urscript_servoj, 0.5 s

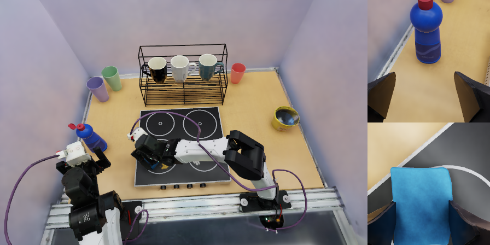R joints 69 119 85 -13 14 13, 214 174 61, 44 53 -72, 77 -64 0, 65. L joints 16 3 29 -40 -5 -1, 166 371 202, 90 37 -23, 38 -93 1, 84. Camera -129 27 879, 52 -2 -85, -7 -100 -2
servoj([1.1984, 2.0799, 1.4809, -0.2213, 0.2402, 0.2350]) # right
rq_move(58) # right
servoj([0.2868, 0.0454, 0.5007, -0.6960, -0.0925, -0.0195]) # left
rq_move(3) # left

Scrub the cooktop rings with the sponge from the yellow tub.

servoj([1.1720, 2.2014, 1.6000, -0.3193, 0.2061, 0.2001]) # right
rq_move(181) # right
rq_move(0) # left
